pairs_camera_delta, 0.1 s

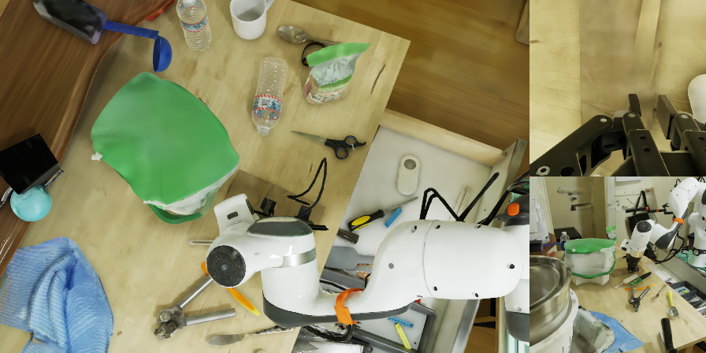R 3 96 1298, 19 -14 97, -35 91 20, 23. Camera 1310, -1 -25 -97

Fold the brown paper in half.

position x=-2 y=-3 z=-25 rotation rx=+0.1 ry=-0.1 rz=+0.0 grip=-1
